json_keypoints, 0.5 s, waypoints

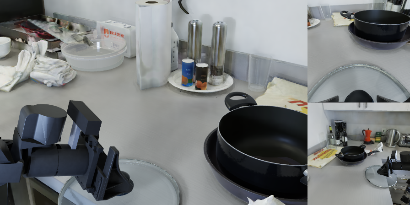R 333 61 48, 93 17 -33, 18 -98 0, 72. Camera 195 -514 504, 31 84 -44, 94 -35 0
{"arm": {"points": [221.5, 40.3, 87.6, 324.5, 106.3, 48.1, 341.4, 16.1, 48.1]}}

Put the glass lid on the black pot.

{"arm": {"points": [223.5, 40.4, 89.4, 327.0, 106.4, 50.6, 343.3, 14.7, 50.1]}}
